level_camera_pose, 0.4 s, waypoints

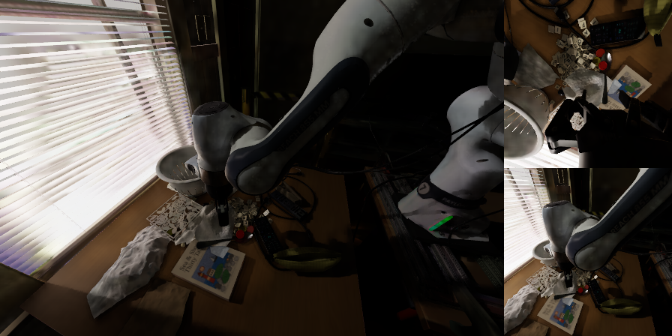R -91 459 320, -4 100 0, 24 1 -97, 76. Camera 596, 0 64 77, 100 -1 0
R477615330496600500524501403076

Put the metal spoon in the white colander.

R482625325500600500523500403076
